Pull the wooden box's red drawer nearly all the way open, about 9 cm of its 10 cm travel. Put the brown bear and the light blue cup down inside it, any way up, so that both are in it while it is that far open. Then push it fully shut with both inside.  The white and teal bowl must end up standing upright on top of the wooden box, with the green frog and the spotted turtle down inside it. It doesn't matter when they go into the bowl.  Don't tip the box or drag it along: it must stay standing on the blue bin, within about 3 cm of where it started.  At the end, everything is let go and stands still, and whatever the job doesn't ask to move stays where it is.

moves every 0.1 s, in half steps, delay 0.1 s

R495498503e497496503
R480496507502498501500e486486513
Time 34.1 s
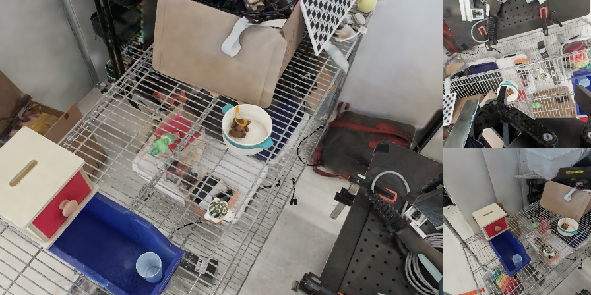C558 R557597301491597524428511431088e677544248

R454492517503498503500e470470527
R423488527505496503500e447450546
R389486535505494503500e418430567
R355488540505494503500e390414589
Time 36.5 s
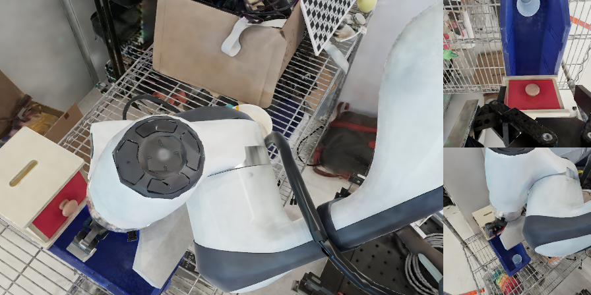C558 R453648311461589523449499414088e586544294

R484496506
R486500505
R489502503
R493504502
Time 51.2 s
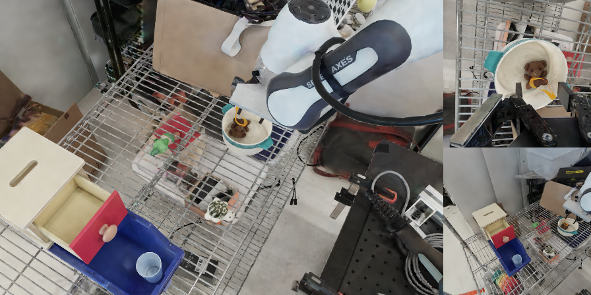C558 R516693392479597512409476533050e593555326

R471576517495508503495
R471570517497506503500
R471558517
R474542514
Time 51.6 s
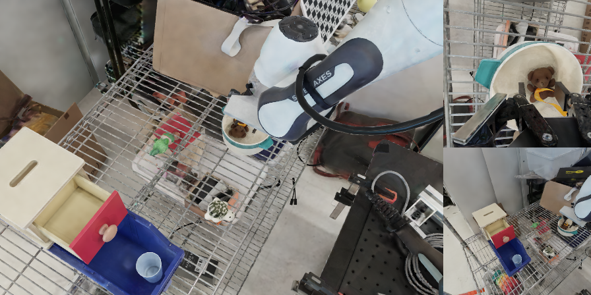C558 R513706394479597511410477536045e588563331

R476538512
R479536511
R481534509
R485526509498502501500
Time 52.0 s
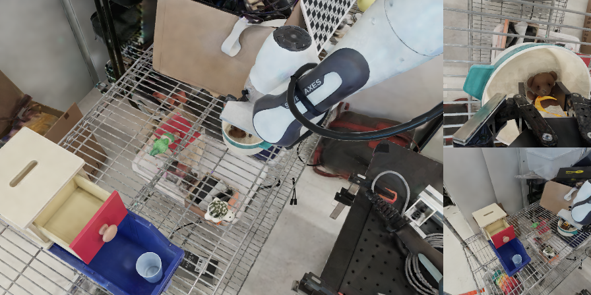C558 R512710394479597511410476536045e586567332

R490518506497502497500
R497510503496502493500
R502506501493502488500
R507506496491502485500
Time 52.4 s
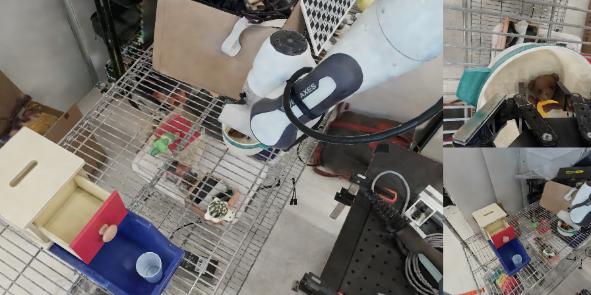C558 R512712395481598511410478537045e585569332

R509504496490500483500
R511506497490500483500
R511506497490500483500
R513508497492500483500
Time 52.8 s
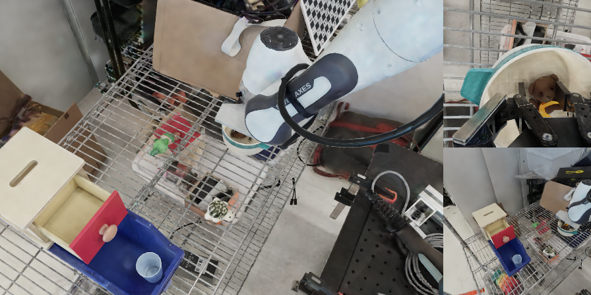C558 R513712394488599507408486538045e583570331

R509508498493500486500
R506508500495500488500
R506506502496500491500
R505506503498500493500
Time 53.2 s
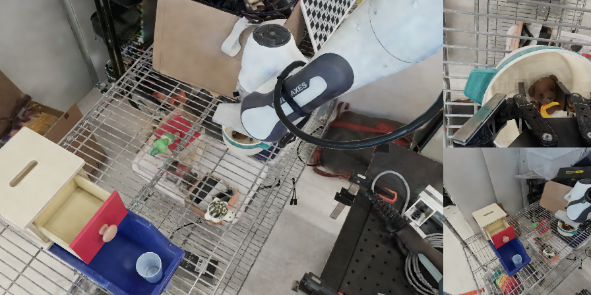C558 R513713393491599506408489538045e582570330

R507506504498500493500
R507504504497500495500
R505504503
R504504501
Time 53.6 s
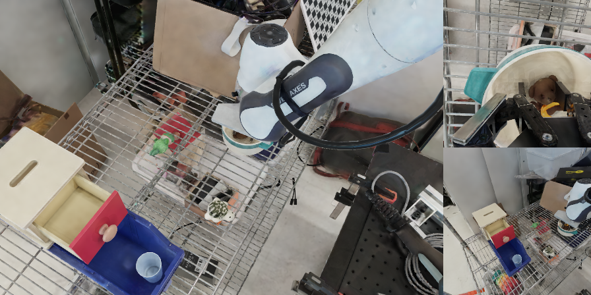C558 R514713393493600505408491538045e582570330

R502504501
hold
hold
hold
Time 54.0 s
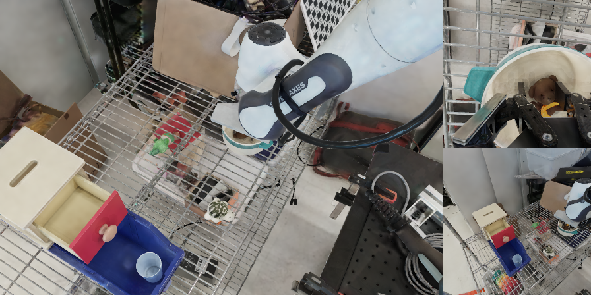C558 R514713394493600505408492538045e582571330

hold
hold
hold
hold
hold
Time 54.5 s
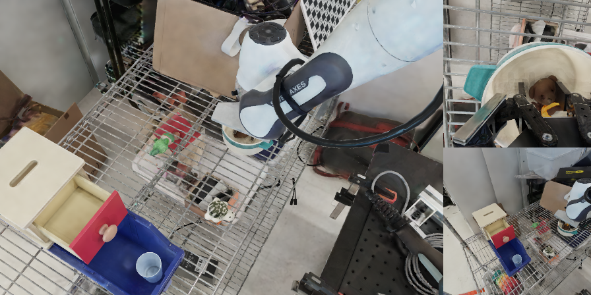C558 R514713394493600505408492539045e582571331

hold
hold
R501502498500500500460
R501502498500500500460
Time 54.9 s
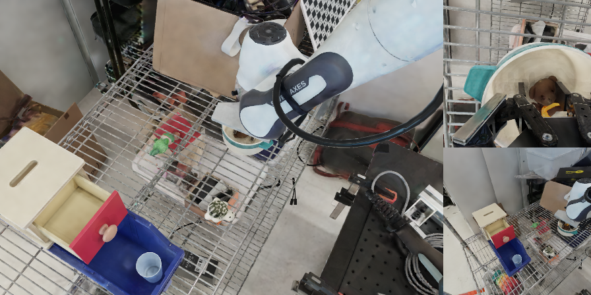C558 R514713393493600505408492539037e582571331

R500500500500500500460
R498496501500500500467
R498496501500500500477
R498496501500500500477
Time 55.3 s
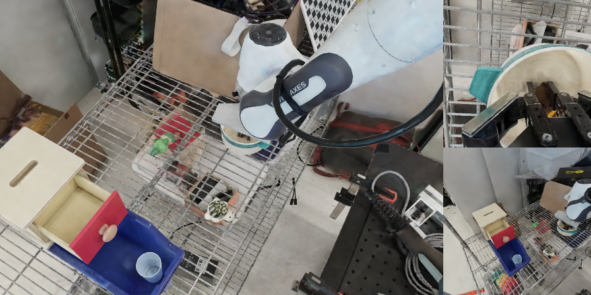C558 R514714394493600504408492539023e582571331

R498496501500500500477
R498496501
R498496501
R498496501
R498496499
R501468498
R503438497
R506400493
R512366487
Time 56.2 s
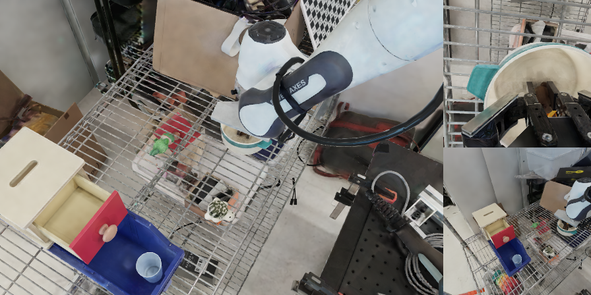C558 R513710394493600505408492539023e583568330

R516348471
R522342454
R526350432
R526358416
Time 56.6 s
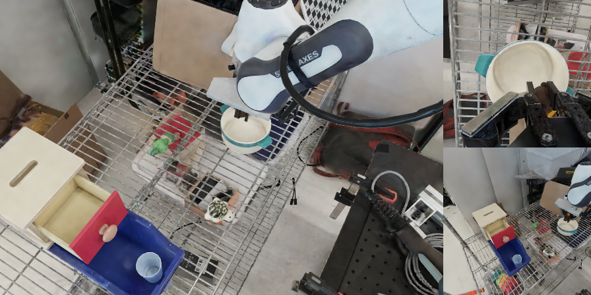C558 R512687393492600504408491538023e589556324

R527376414
R528390416
R529426437
R530456456
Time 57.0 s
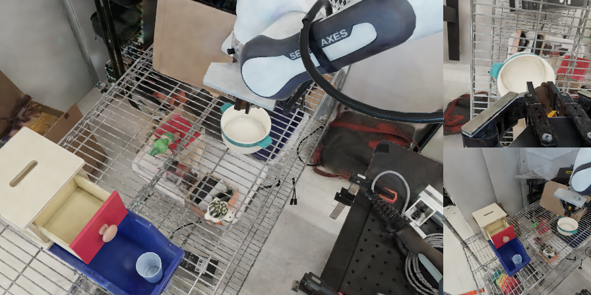C558 R511673385492600504408491538023e593548317

R530482473
R528494480
R525498484
R522494487
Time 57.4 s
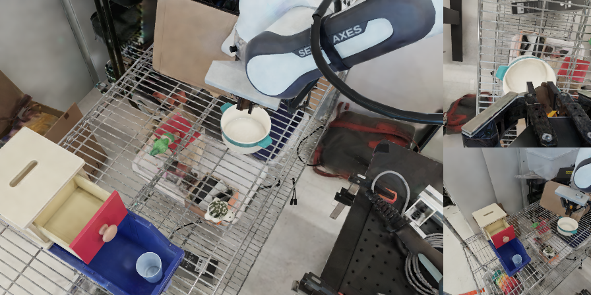C558 R513672383493600504408492538023e595545315

R517492490
R512490493
R505490497
R500494500
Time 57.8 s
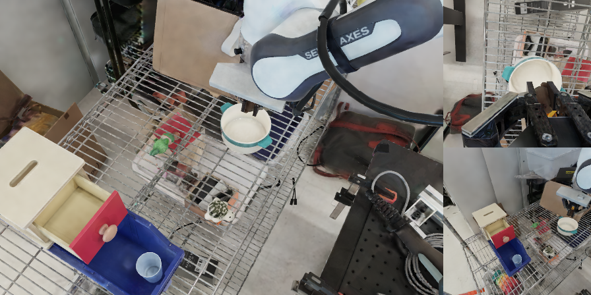C558 R515671381494600504408493539023e597543314

R498500501
R495504503
R495506503
R495506503
